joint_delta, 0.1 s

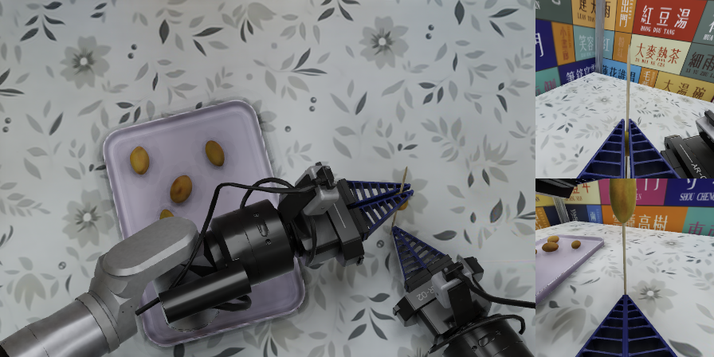R joints 12 -27 24 -88 13 -22 -63, 350 -149 36, 85 49 -19, 50 -87 0, 2. L joints -35 29 -58 -81 -12 -19 34, 376 -142 157, 33 -94 -5, -93 -33 16, 7. Camera 134 28 1151, 26 -1 -97, -3 -100 0

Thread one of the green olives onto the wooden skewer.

R500500500500500500500498 L507497490517496503502499
